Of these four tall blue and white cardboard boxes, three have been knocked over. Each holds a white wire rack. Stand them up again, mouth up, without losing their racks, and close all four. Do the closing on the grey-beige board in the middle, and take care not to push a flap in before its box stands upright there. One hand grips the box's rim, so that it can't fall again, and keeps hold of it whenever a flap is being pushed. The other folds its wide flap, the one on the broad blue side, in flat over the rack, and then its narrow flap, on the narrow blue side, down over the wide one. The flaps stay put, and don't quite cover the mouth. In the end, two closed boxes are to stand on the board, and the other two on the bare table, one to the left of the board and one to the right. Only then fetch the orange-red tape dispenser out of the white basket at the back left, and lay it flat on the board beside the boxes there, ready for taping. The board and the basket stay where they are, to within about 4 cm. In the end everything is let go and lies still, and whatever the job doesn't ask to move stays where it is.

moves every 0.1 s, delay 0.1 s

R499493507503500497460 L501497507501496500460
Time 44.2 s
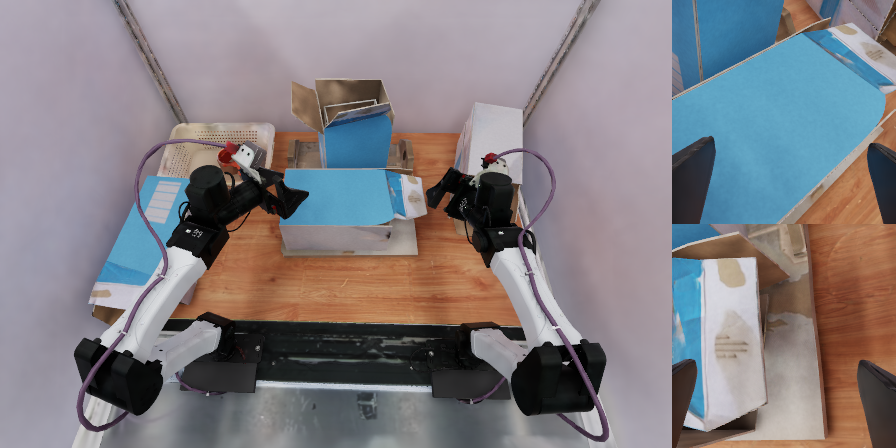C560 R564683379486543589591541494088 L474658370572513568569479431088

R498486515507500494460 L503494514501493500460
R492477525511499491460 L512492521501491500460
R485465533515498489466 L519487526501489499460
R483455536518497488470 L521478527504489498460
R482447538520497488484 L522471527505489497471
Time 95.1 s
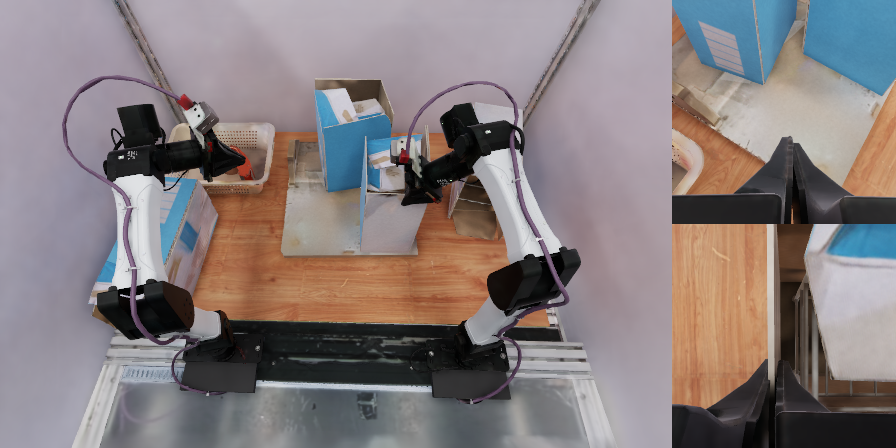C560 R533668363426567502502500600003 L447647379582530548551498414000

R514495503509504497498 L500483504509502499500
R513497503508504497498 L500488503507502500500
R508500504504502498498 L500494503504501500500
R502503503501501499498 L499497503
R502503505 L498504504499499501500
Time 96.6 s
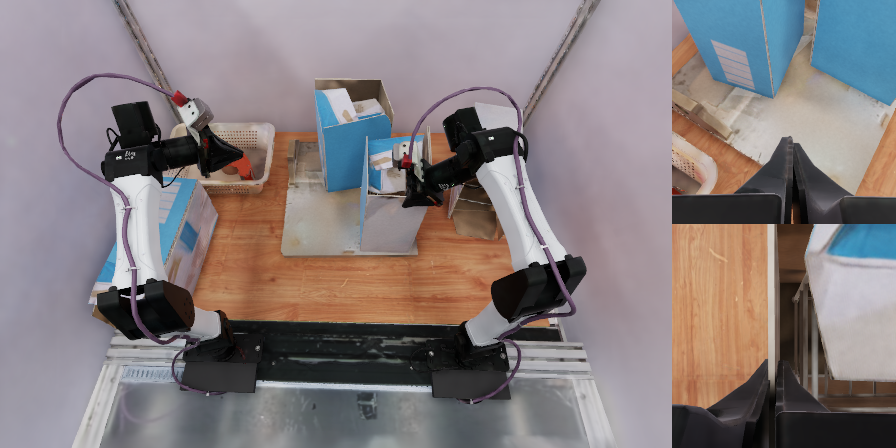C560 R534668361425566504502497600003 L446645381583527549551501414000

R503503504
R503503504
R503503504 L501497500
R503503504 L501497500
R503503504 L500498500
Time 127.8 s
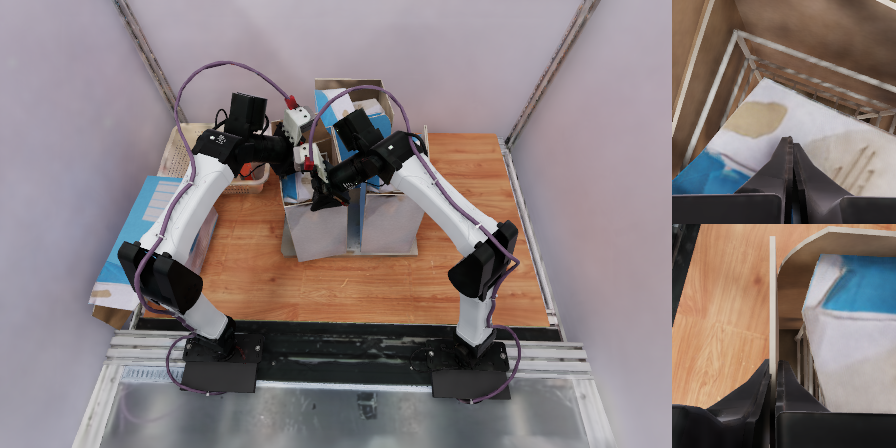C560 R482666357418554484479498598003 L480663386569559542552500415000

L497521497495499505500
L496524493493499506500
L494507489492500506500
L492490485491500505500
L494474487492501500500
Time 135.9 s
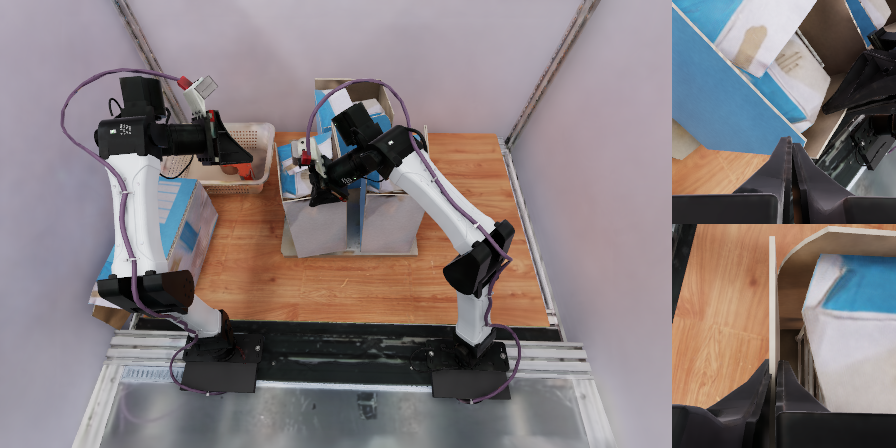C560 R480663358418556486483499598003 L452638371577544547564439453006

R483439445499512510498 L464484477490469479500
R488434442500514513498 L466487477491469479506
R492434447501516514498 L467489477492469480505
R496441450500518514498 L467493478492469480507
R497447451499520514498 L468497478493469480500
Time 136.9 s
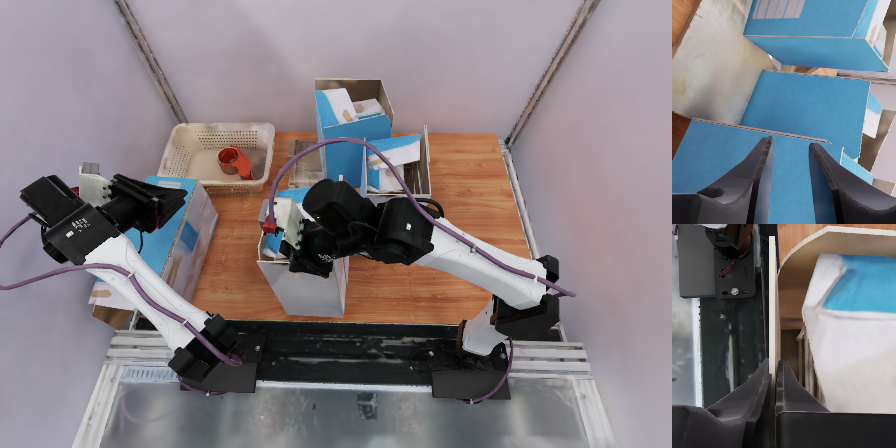C560 R475651313419559505509504600003 L418644351523545586539414534024

R530464482499529514498 L470513477496467481500
R537470492499530512498 L469516475496467482507
R542474499498530511498 L468518474496466482500
R546479506498530509498 L466520471496465483507
R549484509498529508498 L466521468496465484500
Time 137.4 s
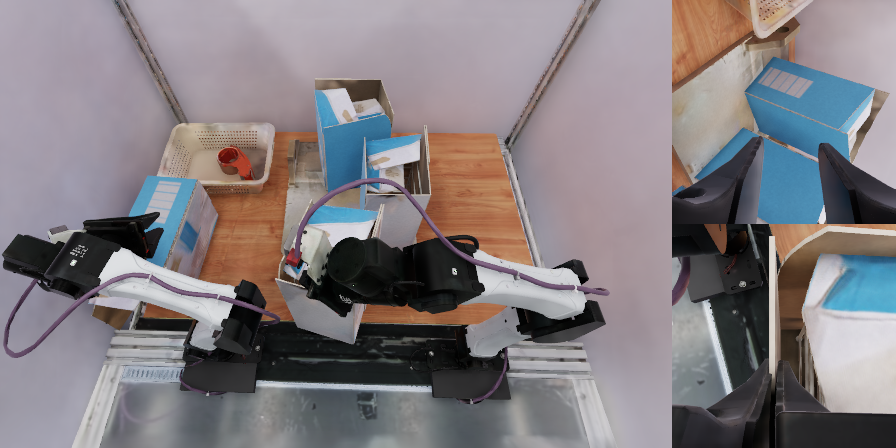C560 R486647301421556525531502595003 L404652340489552585499415552033

R550487514498528507498 L463524463496465484506
R551490516498528507498 L461526458496466484500
R552492520497527506498 L459529450496467482500
R553494522498527505498 L456531443497467481500
R553496525498526505498 L458535435498470478500
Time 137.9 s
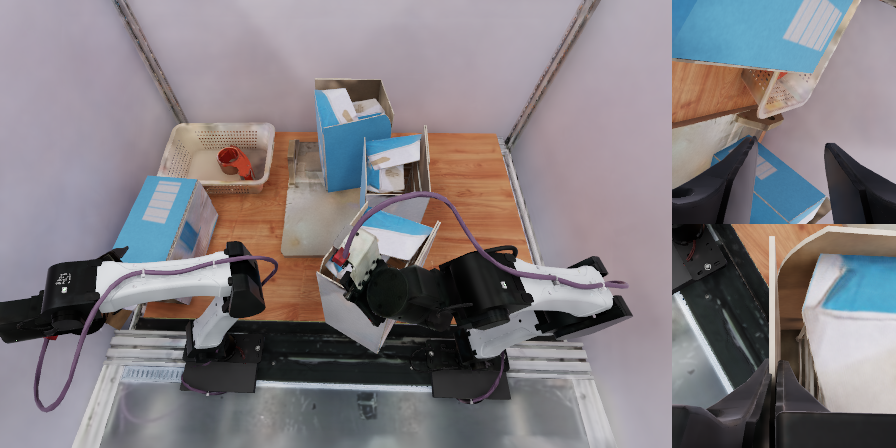C560 R502647302430556543553502584003 L389663323463564567454424547040

R553498526499525504498 L461538430499473477500
R553498529500524504498 L472549432501477474500
R552497532500523504498 L481559435504480472500
R550497537502523505498 L493571459507483471500
R549496542502523505498 L501577480509485472500
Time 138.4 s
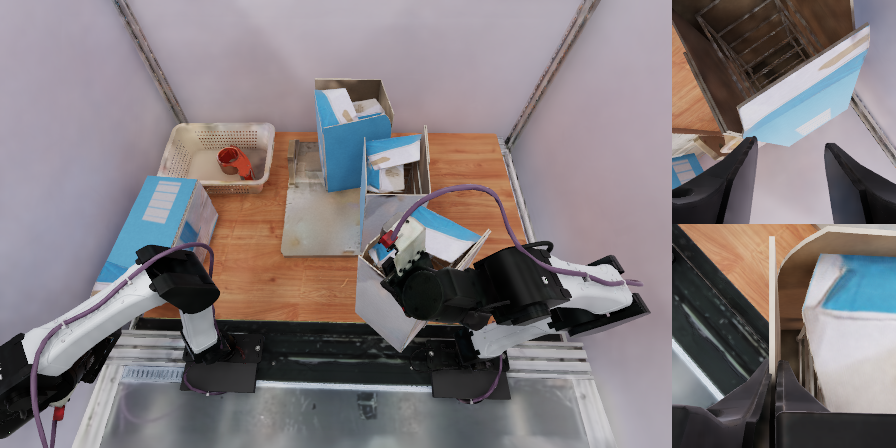C560 R519648308440557556570504571003 L377683297470577556416451523040

R548496547504524505498 L508574513511488474500
R547495547504524504498 L509568533513489475500
R546496544505523503498 L509552544512493480500
R544496540505521503498 L509540548511495483500
R541497535504520504498 L512527537507497485500
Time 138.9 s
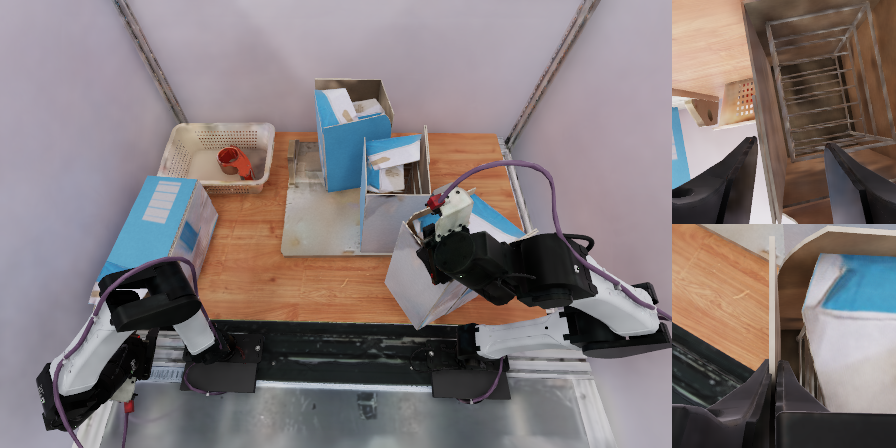C560 R537649325460555573588503547003 L387710306496575566402484512040

R540496532504519505498 L515519528505499486500
R537494534505520506498 L506508515504497491500
R535492537507519506498 L499502507503496495500
R530491546508520506498 L495499503502496498500
R526490554509520506498 L494499503502496499500
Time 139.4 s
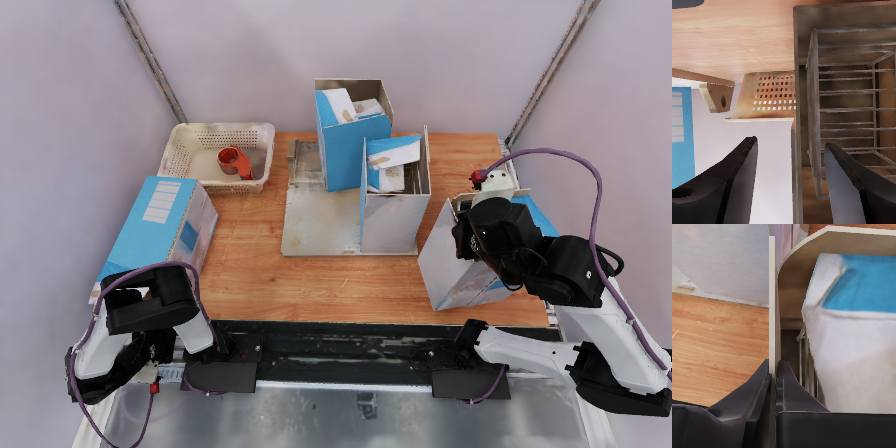C560 R557652338486554583599502515003 L393716314508573568401497515040

R522489560511518506498 L495498503502496499500
R518490566511517505498 L495498503502496498500
R516492569511514504498 L496498503503497499500
R519491569511514504498 L496498503503498499500
R519490561512512503498 L496498503503498500500
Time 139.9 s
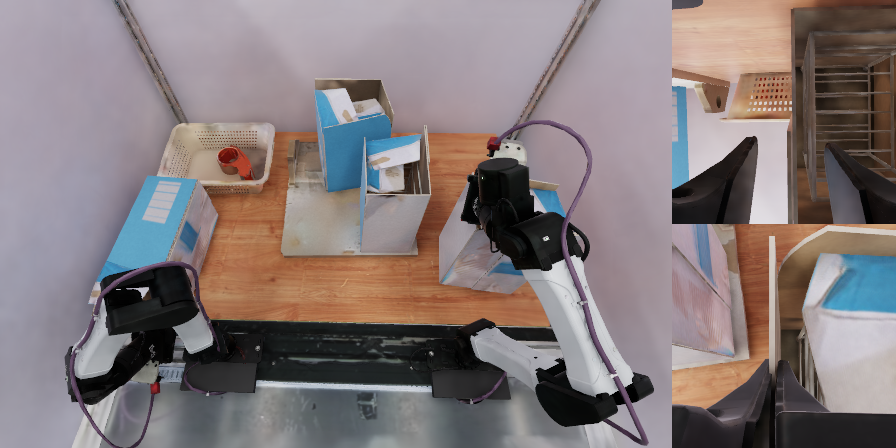C560 R569656359512554583599501485003 L393716314507573568401498513040

R518489552511511503498 L497498502
R514495535507507500498 L498498501
R511505523501504498498
R507501513
R506494507504501499498
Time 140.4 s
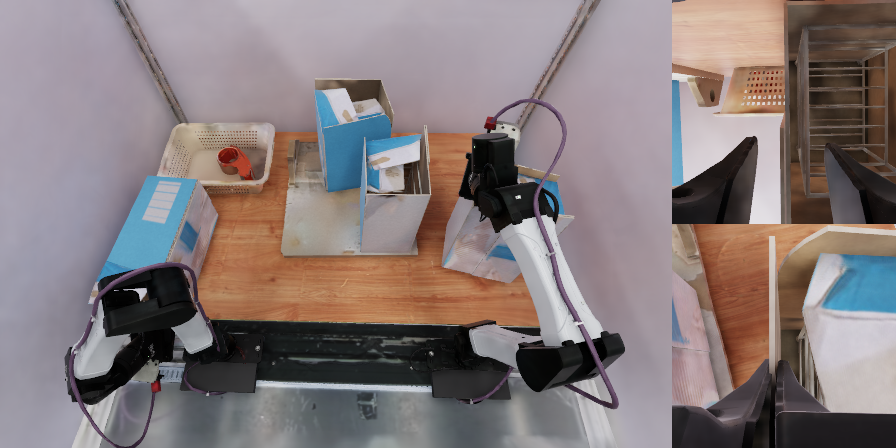C560 R575663374522558579597498475003 L392716315506571570401498511040

R504488505506501501498
R504485504507501501498
R504485504507501501498
R503485504508501501498
R503485504507501502498
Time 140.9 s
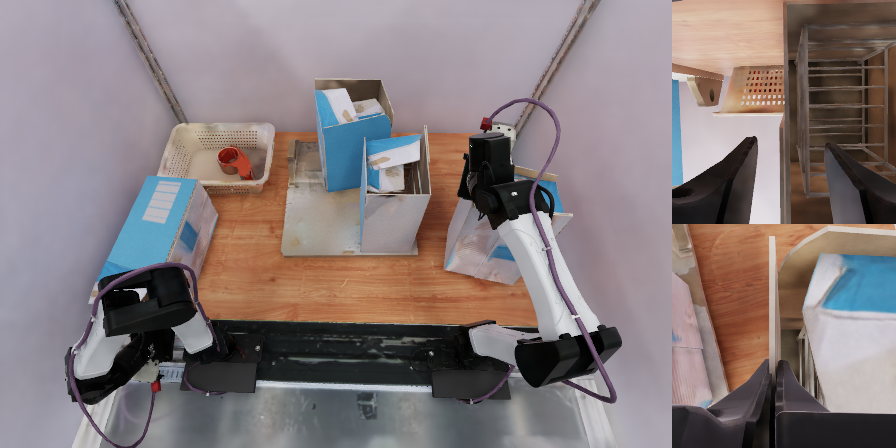C560 R575665374523559578597496475003 L392716315506571570401498511040

R501486503507501502498
R501490501505501501498
R500493500503500501498
R500497500
hold
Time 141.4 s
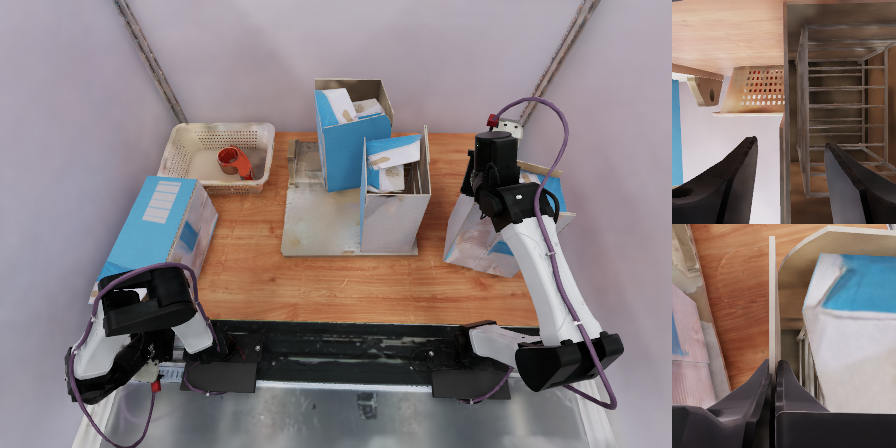C560 R576661375523554581597499474003 L392716315506571570401498511040

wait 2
R500504504500500500498
R501507508502499500498
R502512510
R503517511
R502517507500500500498
R501515505
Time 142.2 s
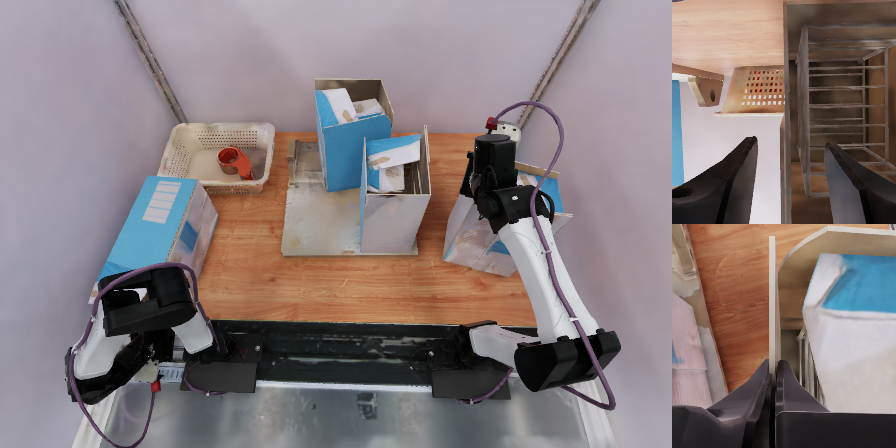C560 R577665377523554581596499474003 L392716315506571570401498511040

R499514502
R500515501
R500511499500499500498
R500507499
R499508500
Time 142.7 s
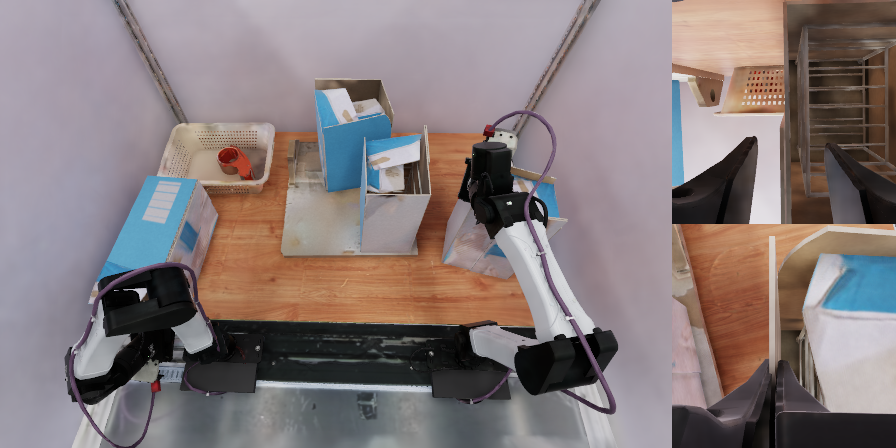C560 R577670377523553581596499473003 L392716315506571570401498511040

R498508500
R499508500
R499508500
R499508500
R499508500
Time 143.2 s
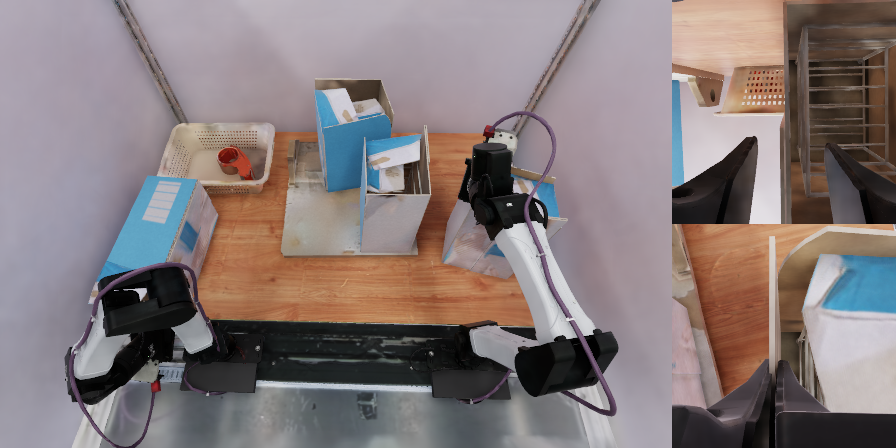C560 R577670378523552582596499474003 L392716315506571570401498511040

R499507499
R499507499
R498507498
R499507498
R499507498
R499507498
R499507498
R499506498
R500506498
R499506499
R499506498
R500497501501500500519
R502488503505501500519
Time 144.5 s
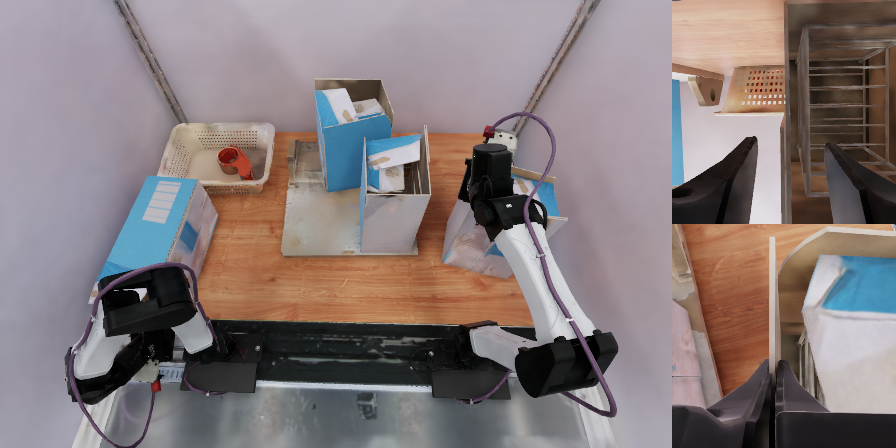C560 R578670378523552582597499474003 L392716315506571570401498511040

R502488502504501500517
R502484502505502500500
R502480496504502500500
R502476491503502500500
R501464485503503500500
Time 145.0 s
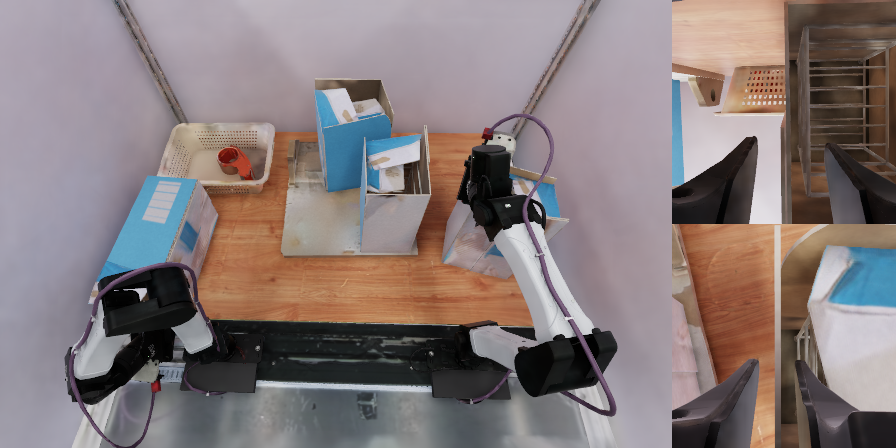C560 R578672377523554581597498474020 L392716315507571570401498511040

R500450480504503500500
R496439479507502501500
R494438478507502503500
R479436481509498512500
R464431486511494520500
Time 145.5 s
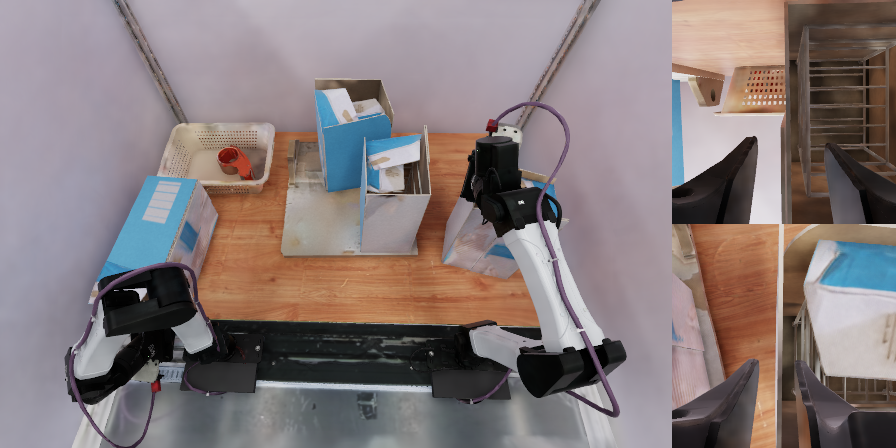C560 R575660371521555581597498476020 L392716315507571570401498511040

R446437493510489529500
R432447498507485535500
R427457497502483537500
R424459495500483538500
R425454491499483538500
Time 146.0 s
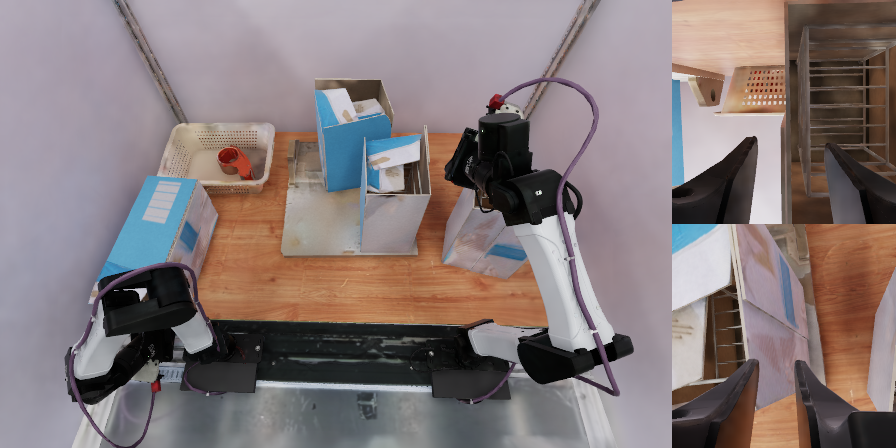C560 R555644371492553584595529491020 L392716315507571570401498511040

R426449488499483538500
R435447488500484534500
R442448489500486530500
R457461492500490522500
R469471494500492515500
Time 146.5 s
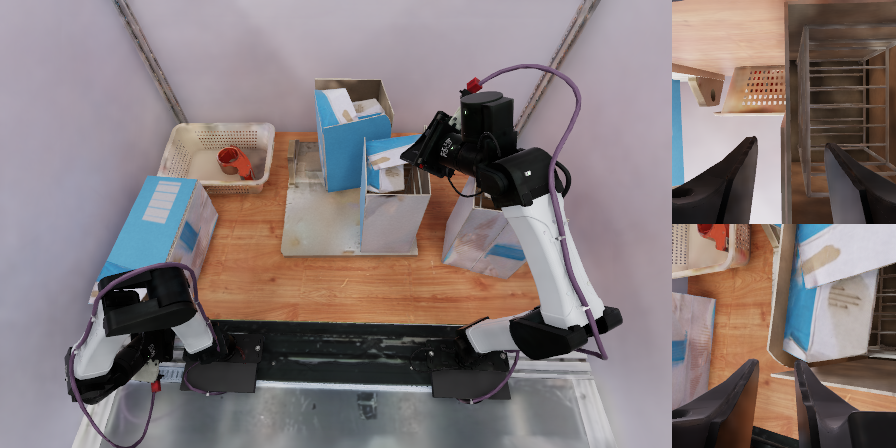C560 R531635370458550576580560505020 L392716315507571570401498511040

R483478495501496510500
R491476496504498507500
R495474495505499506500
R496473494506499506500
R497473495506500506500
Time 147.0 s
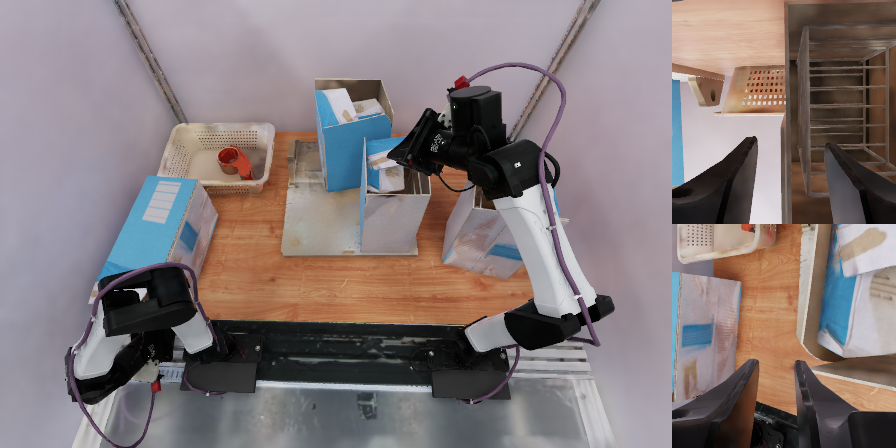C560 R526635370452551571576565505020 L392716315507571570401498511040

R497475495506500505500
R498478496506500504500
R499485497504500503500
R500492499503501502500
R501494500
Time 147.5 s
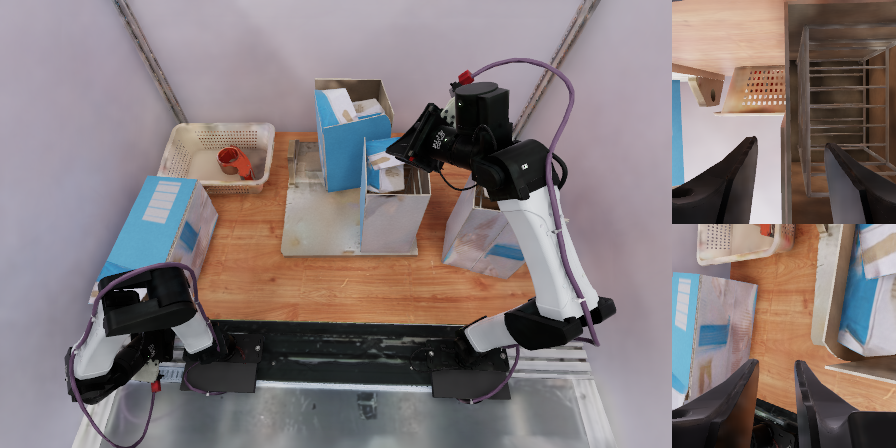C560 R525630369449546573573568508020 L392716315506571570401498511040

R501494500
R501495500
R501498500
hold
R501502501
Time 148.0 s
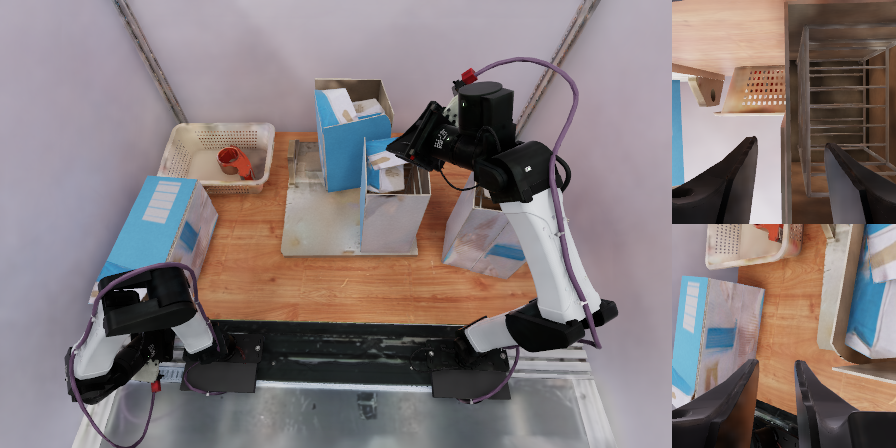C560 R525628368449543574572569509020 L392716315506571570401498511040

R501504501
R500505501
R500505501
R500504501
R500503501
